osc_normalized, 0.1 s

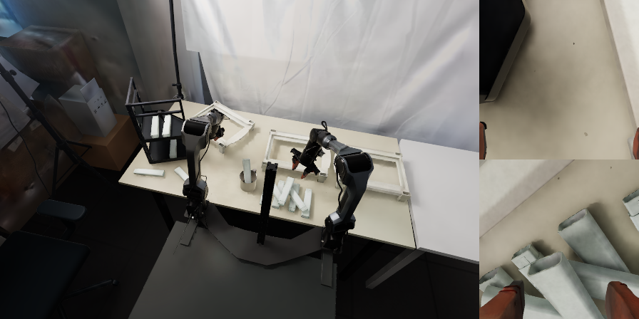R 244 -122 115, -12 18 -98, -63 -77 -6, 53. L 344 372 103, 15 35 -92, 74 -66 -13, 91. Camera -542 -38 1048, 64 17 -75, 25 -97 0

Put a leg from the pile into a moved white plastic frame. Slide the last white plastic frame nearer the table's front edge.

[-0.064, 0.053, 0.008, -0.035, -0.025, 0.162, -0.06, 0.143, 0.033, -0.007, 0.005, -0.054, 0.072, -0.86]
